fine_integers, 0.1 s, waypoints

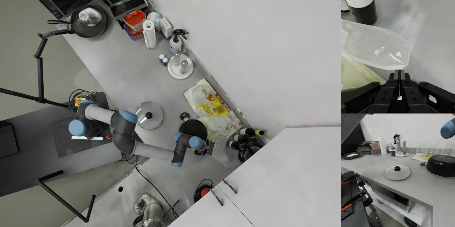R 637 -689 150, 22 -46 -86, -82 -56 9, 1. Camera 490 -398 1473, 7 7 -100, 79 -61 1
63685,-68935,15024,24527,-12581,5953,94

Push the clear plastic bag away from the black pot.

61767,-76306,12024,24599,-13082,7702,0
